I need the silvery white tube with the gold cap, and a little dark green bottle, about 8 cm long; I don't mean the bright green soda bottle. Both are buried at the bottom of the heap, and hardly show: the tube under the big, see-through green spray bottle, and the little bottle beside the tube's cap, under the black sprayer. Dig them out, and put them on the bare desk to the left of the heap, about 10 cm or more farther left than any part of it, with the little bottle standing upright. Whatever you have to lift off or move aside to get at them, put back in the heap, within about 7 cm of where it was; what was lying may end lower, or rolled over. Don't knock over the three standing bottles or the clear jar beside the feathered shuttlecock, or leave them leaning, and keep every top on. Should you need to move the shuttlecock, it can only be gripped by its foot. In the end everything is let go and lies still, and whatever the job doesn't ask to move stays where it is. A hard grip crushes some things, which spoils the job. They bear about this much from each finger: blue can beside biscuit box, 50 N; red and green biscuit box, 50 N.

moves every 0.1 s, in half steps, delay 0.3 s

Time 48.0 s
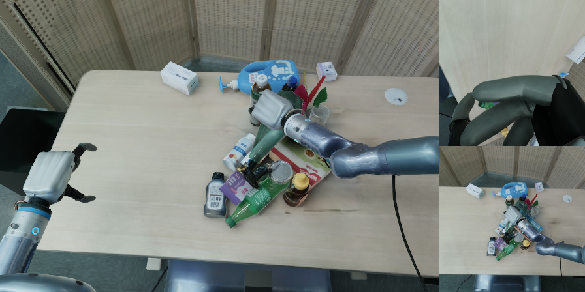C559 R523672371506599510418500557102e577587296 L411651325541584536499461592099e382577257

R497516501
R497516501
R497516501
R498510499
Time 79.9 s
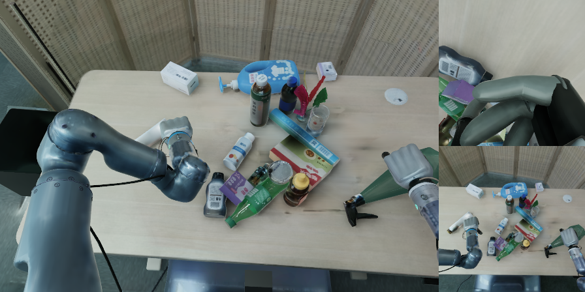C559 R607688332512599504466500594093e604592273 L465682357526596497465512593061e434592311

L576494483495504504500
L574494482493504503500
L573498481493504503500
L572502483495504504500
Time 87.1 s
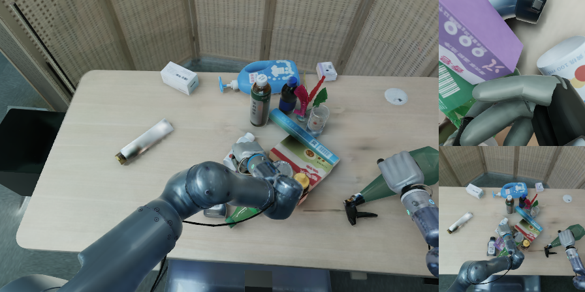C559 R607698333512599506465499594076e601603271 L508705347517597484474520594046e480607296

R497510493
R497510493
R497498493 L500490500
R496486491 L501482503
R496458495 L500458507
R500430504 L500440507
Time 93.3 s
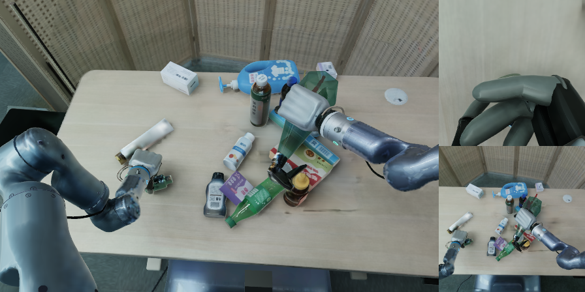C559 R537653357506599510418500557075e584561290 L432705341495597478501522598055e419594305

L513506498499484528500
L513506501500482526500
L512506500499482528500
L512504500499484528500
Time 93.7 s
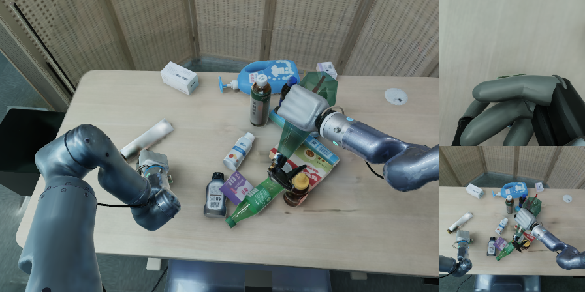C559 R537653357506599510418500557075e583561290 L433705341475593475482521596055e436600309

L512506500501486522500
L510506499502488515500
L506504499502494508462
L503504499501498503462
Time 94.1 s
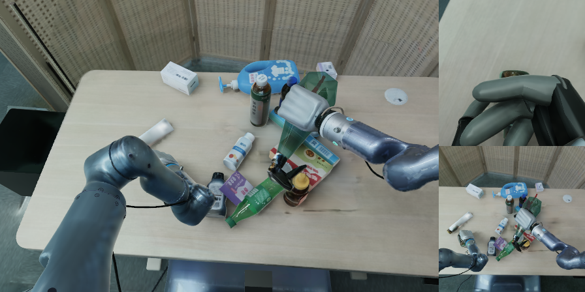C559 R537653357506599509418500557075e583561290 L434705341460587470467517593055e449607307

L499502497500500500486
L501502498498500499486
L501502498498500499486
hold
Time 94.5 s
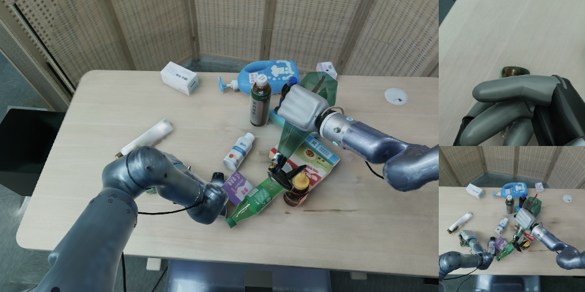C559 R537653357506599509418500557075e583561290 L435706341457585470464515592039e454610305

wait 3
R489508507 L500496500502500492490
R477516511501504498490 L498492499505500484490
R462528516501506498490 L492484498506500475490
R452536524499508502490 L489478498507500469490
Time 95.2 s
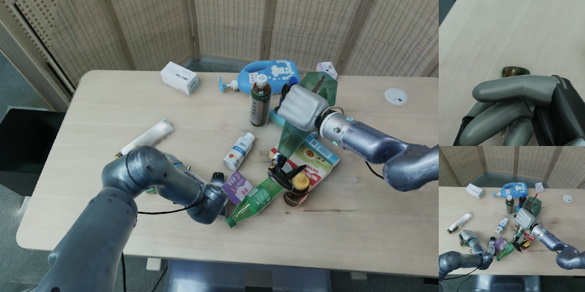C559 R536654358506599509418500557075e582563292 L436706341460587471464515592039e451608306

R455544527500506500490 L487474499508500468490
R458546526500504500490 L485474498510500469490
R465552526 L484478495510502469490
R470554529500502500490 L486482496509502466490
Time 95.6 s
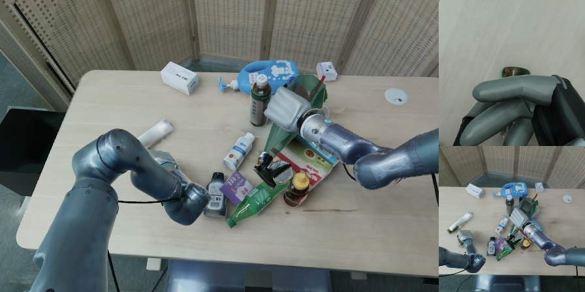C559 R528661362508599510420500560075e574570296 L436702341482595476468517593039e440601309

R480558525 L486486496509500466490
R484558518 L486488496508500468490
R493556512 L487492494508500468490
R494550506 L488496497509500470490
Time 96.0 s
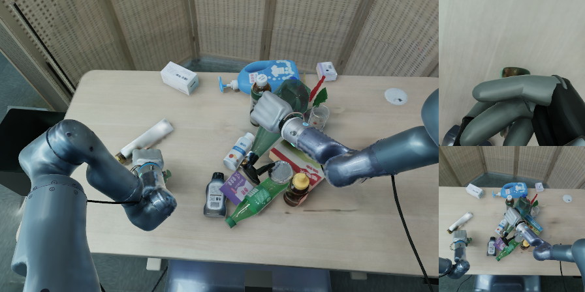C559 R522672368507599509421500562075e568581299 L436699341508598485473517595039e425594307

R498530503 L486498496505500484490
R500526500 L489498495505500480490
R502526501 L496496500508500472490
R502522497 L484500495505498484490
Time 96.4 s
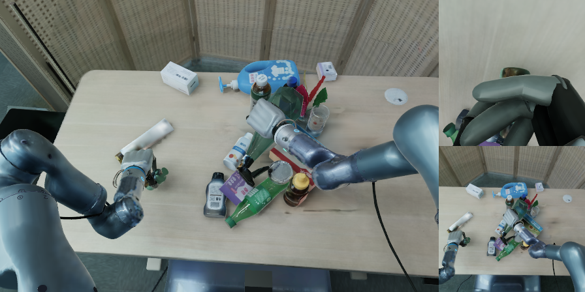C559 R521681370507599509421500562075e565590299 L434698341528596490477517596039e412592302

R501516498 L487500499507498481490e459510463
R503516502 L494498501510500469490
R501512498501500498529 L487500499511500467490
R501504498501500498529 L487502499510500469490
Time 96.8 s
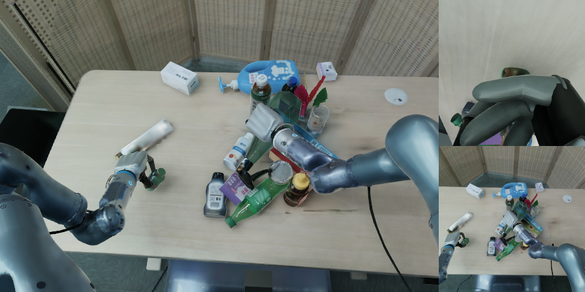C559 R521685371507599509422500562075e564594298 L436697341546589495480516597039e404593295

R502500501500500500517 L489506498510500469490
R501502498500500500505 L492510498511500467490
L492510498513500468490
L492512498512500470490
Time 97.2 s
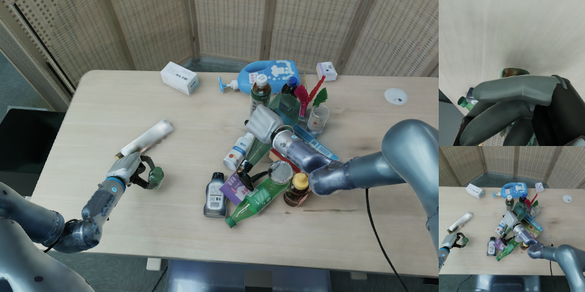C559 R521686371507599510422500562093e563596298 L435696341568573501483514598039e397599286

L496512500511502474490
L497516498510502480490
L499516497506500490490
L499516497
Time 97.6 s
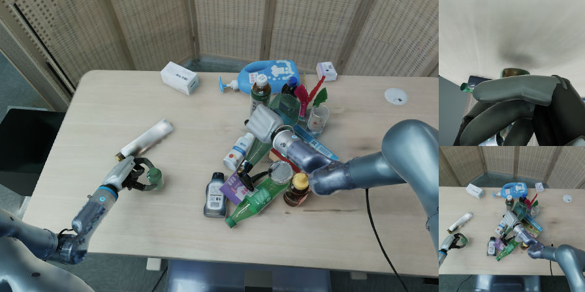C559 R521686371508599510422500562093e563596298 L434697341583556506485511598039e396607279

L501506498501502498538
L501500498501502498538
L501500498500500500521
L501500498500500500506
